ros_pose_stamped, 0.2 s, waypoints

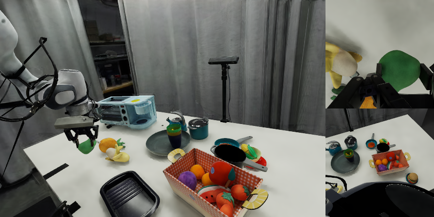R 380 277 144, -6 18 -98, -79 59 16, 58. Camera 175 -469 486, 67 67 -32, 66 -74 -15
pose: {position: {x: 0.3798, y: 0.2768, z: 0.1439}, orientation: {x: -0.443, y: 0.891, z: 0.094, w: 0.011}}
gripper: {position: 0.0583}

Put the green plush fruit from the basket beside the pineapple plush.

pose: {position: {x: 0.3869, y: 0.3407, z: 0.0893}, orientation: {x: -0.436, y: 0.892, z: 0.119, w: 0.016}}
gripper: {position: 0.0237}
